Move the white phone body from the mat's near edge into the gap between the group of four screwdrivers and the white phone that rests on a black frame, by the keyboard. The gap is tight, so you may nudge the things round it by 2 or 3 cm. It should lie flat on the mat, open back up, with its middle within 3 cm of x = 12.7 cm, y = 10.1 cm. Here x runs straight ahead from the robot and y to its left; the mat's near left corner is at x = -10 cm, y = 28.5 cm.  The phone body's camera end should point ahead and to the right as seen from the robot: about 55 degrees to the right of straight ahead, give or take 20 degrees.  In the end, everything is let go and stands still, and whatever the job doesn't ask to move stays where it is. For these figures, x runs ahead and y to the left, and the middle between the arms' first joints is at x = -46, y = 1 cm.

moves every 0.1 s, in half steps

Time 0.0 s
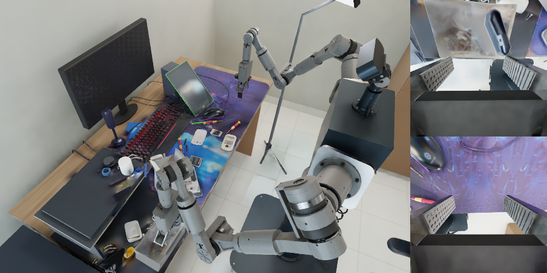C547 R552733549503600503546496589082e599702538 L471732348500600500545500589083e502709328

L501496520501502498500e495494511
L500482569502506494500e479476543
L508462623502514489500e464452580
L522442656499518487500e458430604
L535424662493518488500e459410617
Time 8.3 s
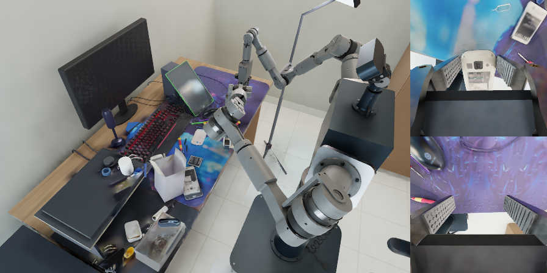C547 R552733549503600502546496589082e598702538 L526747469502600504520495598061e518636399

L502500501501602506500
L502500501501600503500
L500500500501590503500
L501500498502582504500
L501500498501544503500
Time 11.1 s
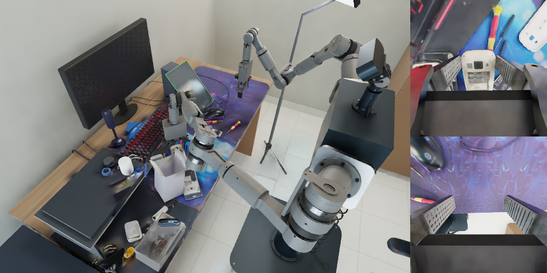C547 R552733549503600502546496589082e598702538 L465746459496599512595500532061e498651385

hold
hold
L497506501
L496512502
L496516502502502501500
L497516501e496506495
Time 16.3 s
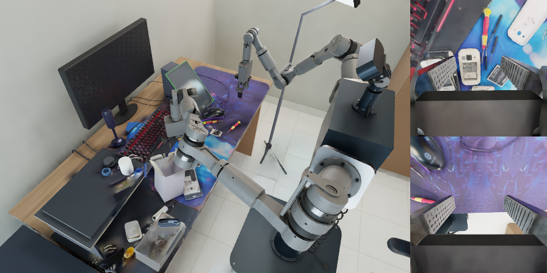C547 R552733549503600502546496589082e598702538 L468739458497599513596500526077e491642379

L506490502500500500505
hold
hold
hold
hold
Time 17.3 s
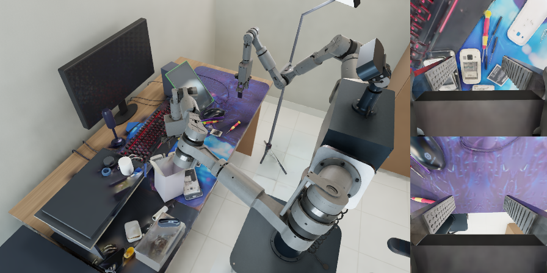C547 R552733549503600502546496589082e598702538 L468738457496599513596500527078e491641379

hold
hold
hold
hold
hold
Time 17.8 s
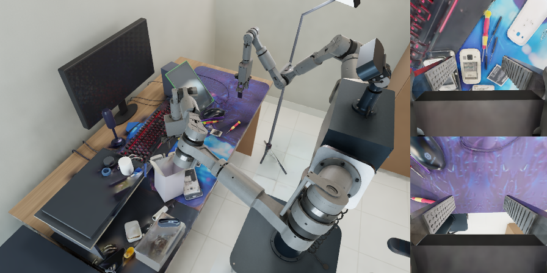C547 R552733549503600502546496589082e598702538 L468738457496599513596500527078e491641379

done
